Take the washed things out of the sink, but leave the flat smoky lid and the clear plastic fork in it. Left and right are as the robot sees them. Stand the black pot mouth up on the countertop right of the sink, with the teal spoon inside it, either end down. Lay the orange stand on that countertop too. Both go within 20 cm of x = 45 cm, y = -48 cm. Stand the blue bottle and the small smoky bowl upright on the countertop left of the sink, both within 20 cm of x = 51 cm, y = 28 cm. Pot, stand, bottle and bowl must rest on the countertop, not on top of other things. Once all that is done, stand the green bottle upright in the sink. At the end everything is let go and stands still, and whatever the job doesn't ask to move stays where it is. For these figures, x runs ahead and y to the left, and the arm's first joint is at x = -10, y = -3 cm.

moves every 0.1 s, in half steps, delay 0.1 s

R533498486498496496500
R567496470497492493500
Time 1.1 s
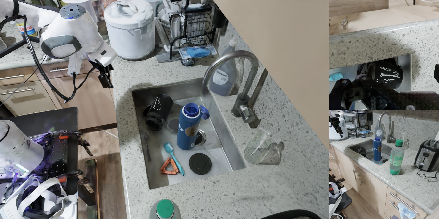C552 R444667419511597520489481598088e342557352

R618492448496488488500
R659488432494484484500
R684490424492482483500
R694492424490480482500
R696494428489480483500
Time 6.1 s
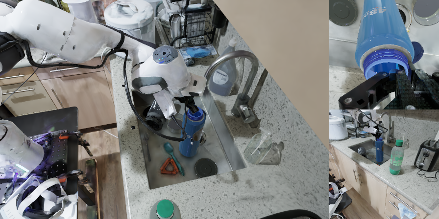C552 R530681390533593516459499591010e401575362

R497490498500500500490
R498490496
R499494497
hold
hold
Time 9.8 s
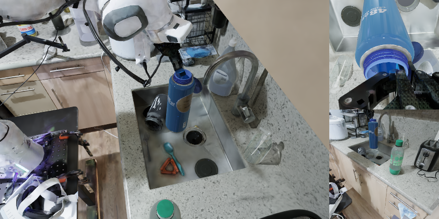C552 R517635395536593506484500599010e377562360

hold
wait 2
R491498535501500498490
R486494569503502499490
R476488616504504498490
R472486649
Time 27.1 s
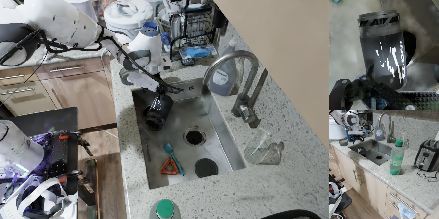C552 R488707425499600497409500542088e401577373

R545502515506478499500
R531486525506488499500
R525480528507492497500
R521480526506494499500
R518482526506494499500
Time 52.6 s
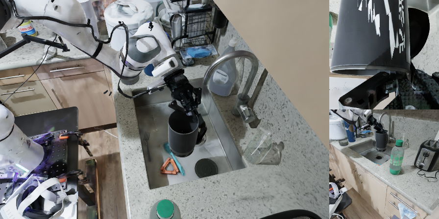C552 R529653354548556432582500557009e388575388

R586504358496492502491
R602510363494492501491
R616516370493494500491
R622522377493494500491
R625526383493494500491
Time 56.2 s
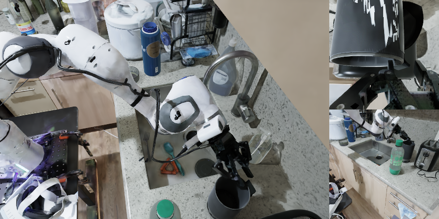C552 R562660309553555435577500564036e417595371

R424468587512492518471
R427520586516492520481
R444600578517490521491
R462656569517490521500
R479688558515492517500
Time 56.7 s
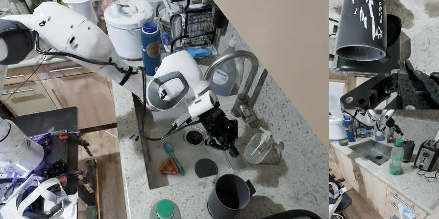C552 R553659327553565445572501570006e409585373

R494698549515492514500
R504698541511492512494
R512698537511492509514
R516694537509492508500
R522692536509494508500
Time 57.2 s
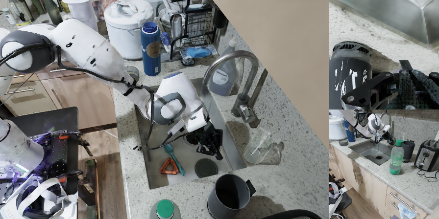C552 R551690338550573454567501574007e415594375

R525688535507494507494
R527686535507494507486
R527658525505496503488
R525630516503496502500
R522586503
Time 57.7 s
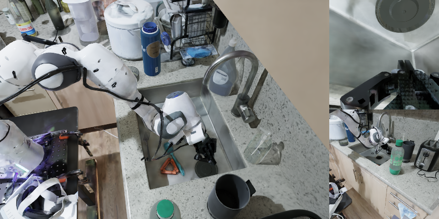C552 R552720347547579460564501577006e423609376

R518550495
R514528490
R509520489
R505520489
R500524488
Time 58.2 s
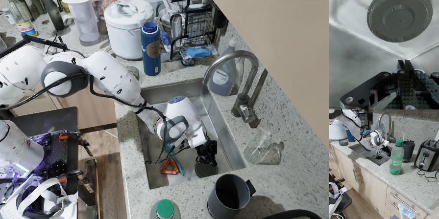C552 R555725348548578461563500578006e426616375

R499526490
R500520493
R502512497
hold
R503496502
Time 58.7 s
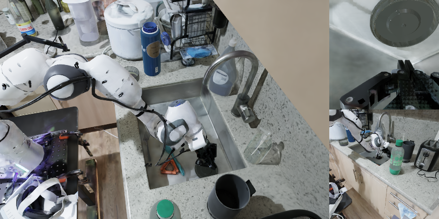C552 R555729346547579461563501578006e427618375

R501494503
R499496502
hold
R496498499
R496498499
R496498499
R496498499
R496498499
R505514492
R514530483
R524546475
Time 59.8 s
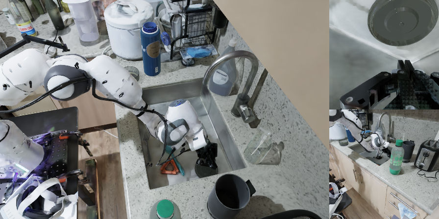C552 R555729347548579461563500577006e427619374

R534560470
R539562473
R540562476
R537552484
R534542489
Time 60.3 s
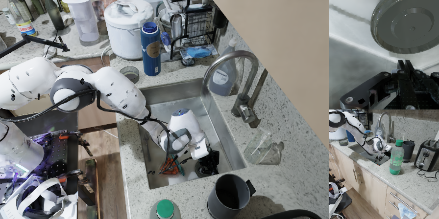C552 R559738341548579461565499576006e430628370

R524530499
R514522507
R503514514
R496510517
R492506519
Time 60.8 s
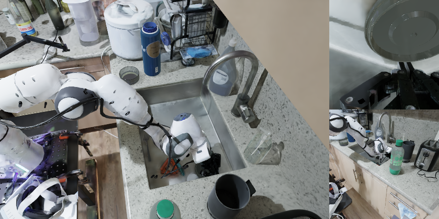C552 R561742341549579462564498577006e430633368

R487506520
R486506515
R486506507
R487504501
R491502496
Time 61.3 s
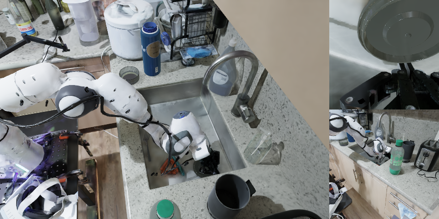C552 R560742344549579463563498578006e430633370

R491500496
R491500496
R492500497
R496498499
hold
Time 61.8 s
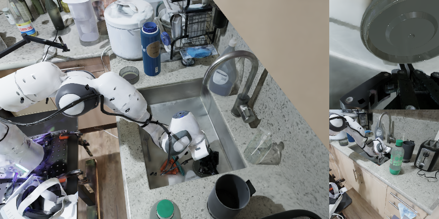C552 R559743344548579461563500578006e430633371

hold
hold
hold
hold
hold
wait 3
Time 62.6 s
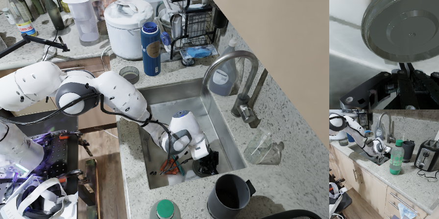C552 R559742344548578461563500577006e430632371

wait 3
R500470500
R500436500
R484424502500492507500
R468422505499484516500
R412440514496466531524
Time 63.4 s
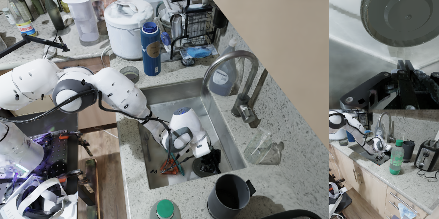C552 R560733343548579461562501578006e428624370

R366456522495450544524
R325466526494438556521
R301466530495430559512
R294462530495426562500
R292458529494426561500
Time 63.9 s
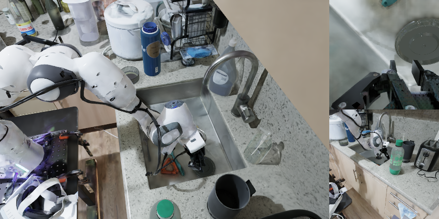C552 R535729348533590471530519593030e422602365

R304460525494424561500
R321462521493424558500
R349468516493426558500
R371474511494426556500
R411482508494428556500
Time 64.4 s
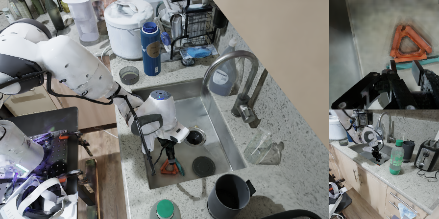C552 R505724353510597476482526595030e412585357

R440490508495430554500
R483502508497430555500
R521512509497432555500
R549536509496436553500
R566564510499440549500
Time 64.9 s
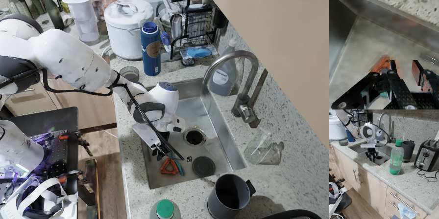C552 R492721356483593468431512571030e412586356

R562588505500458536500
R556602498500474522500
R546582492499486509500
R539552488498492503500
R538526486
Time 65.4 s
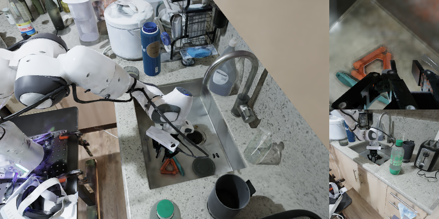C552 R496734358474590465418498557030e421598358

R535508487
R533504486
R529506488
R524510489
R515512491
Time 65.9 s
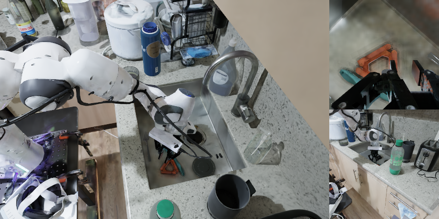C552 R499734357475590464417499556030e423601358

R510510492
R504506493
hold
hold
R497494501
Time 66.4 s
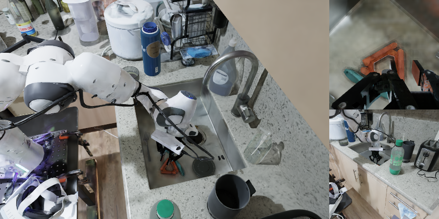C552 R501736356475590464417500556030e424603358

R497496501
R496496502
R496496502
R496496502
R496496502
R497496501
R496496499
R496496499
R496496499
R496496499
R496498499
R494500498
R496500499
hold
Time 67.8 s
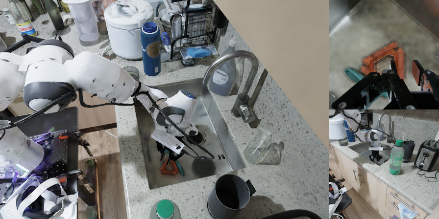C552 R500735357475590463417500556030e424603358

hold
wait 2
R498514499
R497528498
R497534498
R502540501
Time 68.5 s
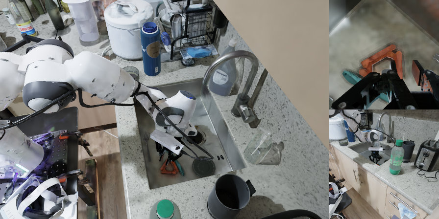C552 R499736356474589463417499556030e424603358

R508544503
R511546505
R513540506
R516530505
R517524504
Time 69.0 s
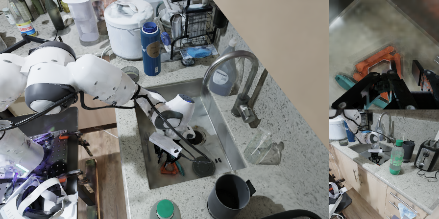C552 R497740356473589463417498556030e424604358

R518518505
R518518505
R518518505
R517516504501502496470
R513514502499502497470
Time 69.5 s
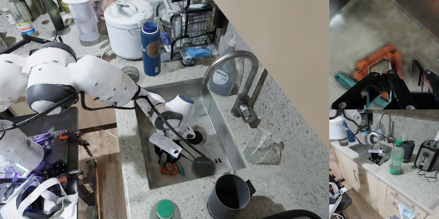C552 R498741356474590464417499556027e425605358

R510510499499502497472
R506504499498502499482
R503502499500500500489
R500502500500500500489
R498502499500500500489
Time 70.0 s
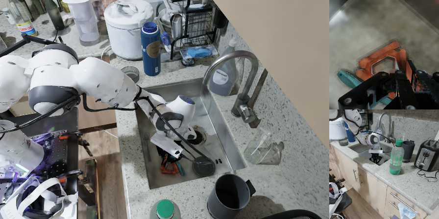C552 R500742356475590464418500557011e425606358

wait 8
R489466498
R482432495
R467382488
R453334481
R444302465
R441288454
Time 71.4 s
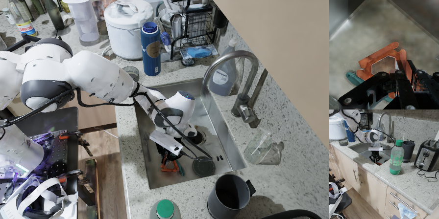C552 R500732354477590463418502557011e422600357

R455302434504498505490
R473322418506498506490
R503360397507498507490
R529394383507500507490
R551428375507500507490
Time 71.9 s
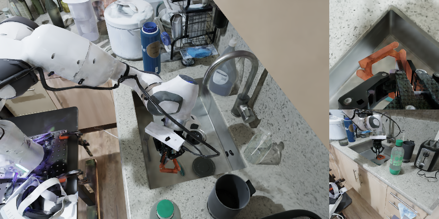C552 R500701339478589461418504557011e411584353

R565452375507498507490
R561488392508498505490
R554518406508498505490
R538540434508498505490
R529548457508498505490
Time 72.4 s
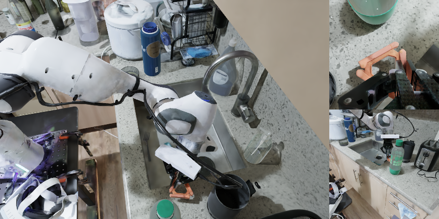C552 R510697312476589461418504557011e415589346

R521540483507498504490
R517530499508496503490
R514510507507496500490
R512498508507496500490
R509496508507496500490
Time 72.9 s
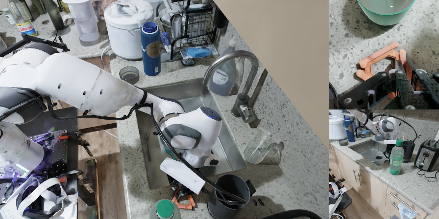C552 R511704309475589461418502558011e419595344

R509496508507496500490
R508496510507496500490
R508496510507496500490
R506496509507498500490
R504498508
R502498504
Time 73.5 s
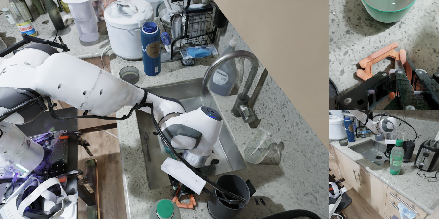C552 R512704310476590463417501556011e419595344

hold
hold
hold
hold
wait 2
R497498501499500502515
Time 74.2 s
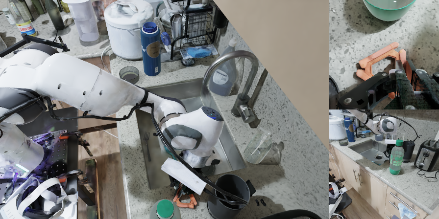C552 R512703310476590464417500556011e419595344

R497498501499500502515
R497466501499500502515
R497432501499498502507
R496424517502482501500
R491426535504468501500
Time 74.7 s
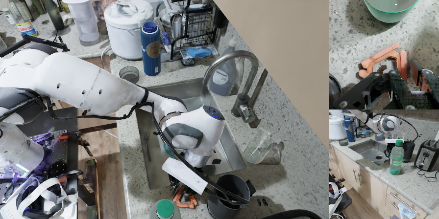C552 R514699310477590464416500555026e418594344

R480470582506448502538
R467514620506432502538
R461556644506424499536
R453578656506422499527
R448584655506426499517
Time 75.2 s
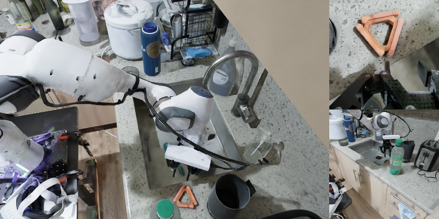C552 R515703331491593464402498520056e414588348

R449578651506428499508
R453570648506430499500
R454564650504432498500
R459558650504436498500
R463560651504438498500
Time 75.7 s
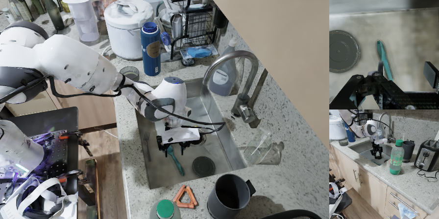C552 R510718358504595468402498481064e414587354

R469550623504450498500
R475542596504460498500
R485524552501474498500
R491510521501484498500
R493500503499492497500
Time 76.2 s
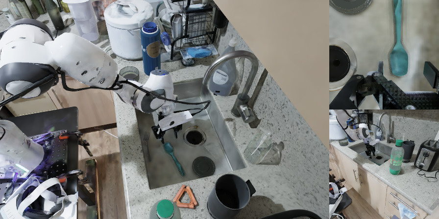C552 R506726379512595472410499457064e415589359

R494496498499494497500
R494496498499494497500
R494496498499494497500
R492498497
R491498496
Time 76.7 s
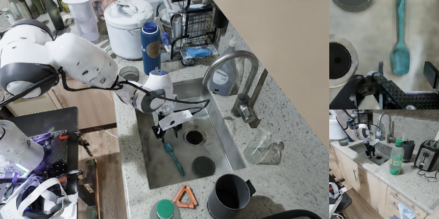C552 R506727380513595473411499455064e415589359

R492496495
R493492496
R498492496
R499492497
hold
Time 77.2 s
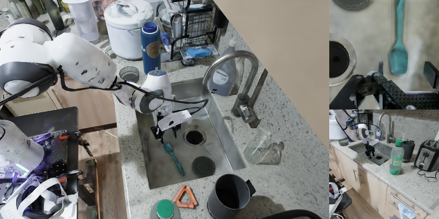C552 R505726379514595473411500454064e414588359

hold
hold
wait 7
R499528497487502494500
R497554493477502487500
R497576493473500487500
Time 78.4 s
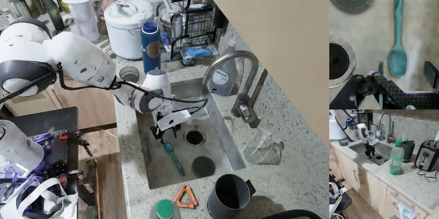C552 R505726378515594470411500454064e414588360

R496590499476500489500
R502582501484500492500
R514568500493500493500
R523550498497502493500
R525538498
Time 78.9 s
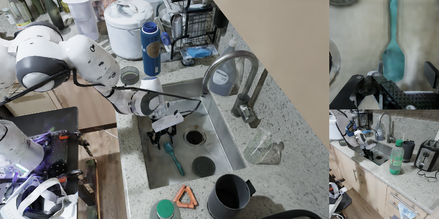C552 R502740378520589459411498454064e418595369

R524526499
R519518503
R518512505
R516510505
R516510505499500497460
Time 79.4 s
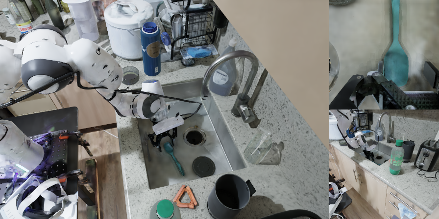C552 R503742377520589458411499454064e419597369

R514512504499500497460
R512512503498500499460
R509510501500500500460
R504506501500500500460
R501504498500500500463
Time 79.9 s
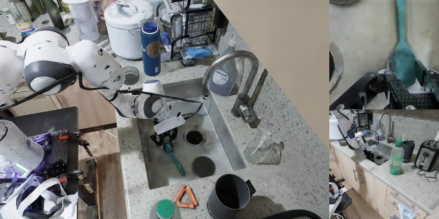C552 R505743378522588458411500454037e420599369

R497504498499500502463
R497502498499500502463
R497502498
R497502498
R497502498
R497502498
R497502498
R497502498
R496502499
R494466501502500501490
R492430504503500502490
R491376496512500508490
R489324488523500513490
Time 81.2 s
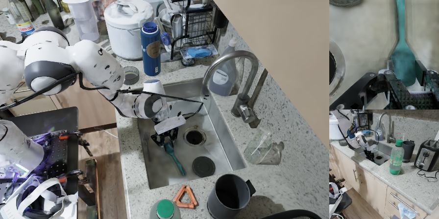C552 R505741378521589459411500454037e418596367

R483288467531498515490
R475272450532498516490
R462276437534496518490
R452286438534496518490
R450296441535496516490
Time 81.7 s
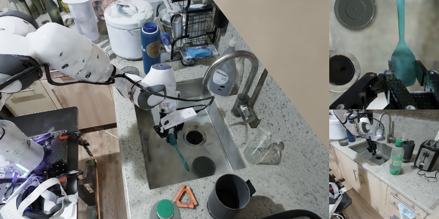C552 R507706370510597477410499456037e406579355

R449302443535496516490
R454306443535494516490
R456306443535494516490
R466310446533494515490
R474316452533494512490
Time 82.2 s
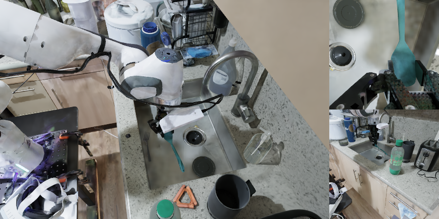C552 R502676358499600496410498456037e391568348

R483348465528496509490
R488380478524496506490
R493424493517496504490
R495456504512496500490
R498474511507496500490
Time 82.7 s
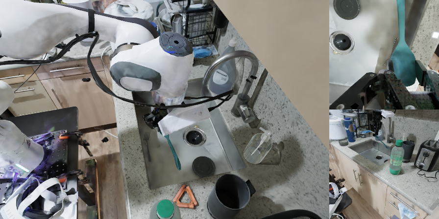C552 R499654350493599510410498456037e386565346

R498482511506496499490
R501482510504496498490
R501482510505496496490
R500482507
R497486505
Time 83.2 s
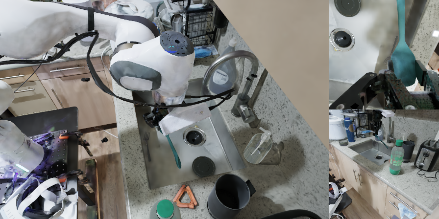C552 R499652351493599512411499454037e386565346

R494490501
R493492500
R494496498
R494498498
R495502497
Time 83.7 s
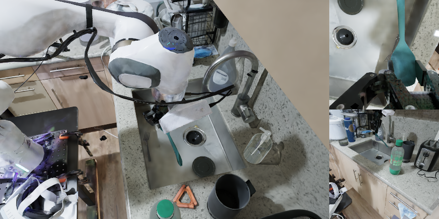C552 R499651352493599513411500454037e386565346

R496504499
R496506499
R496504499
R497504501
hold
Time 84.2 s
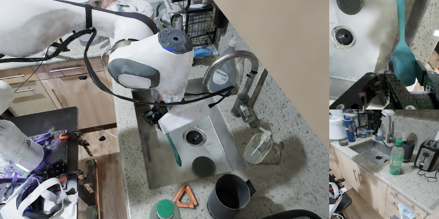C552 R499651351493599513411499454037e385565346

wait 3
R504500501
R504500501
R504500501
hold
hold
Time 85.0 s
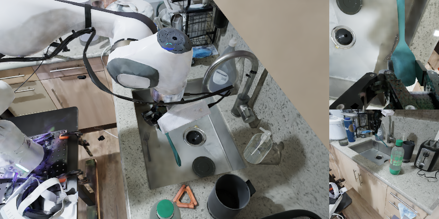C552 R499651352493599512411500454037e385565346

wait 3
R521488478505518496490
R545474458508534491490
R574456427514556485490
R597442403518570483490
R611434393522580481490
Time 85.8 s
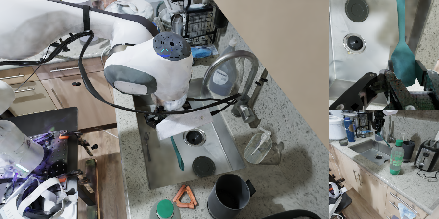C552 R504647346502598517405507469037e385565345

R622434391524584482490
R626438396524584482490
R629442398524584482490
R626444406525584483490
R620446411526584482490
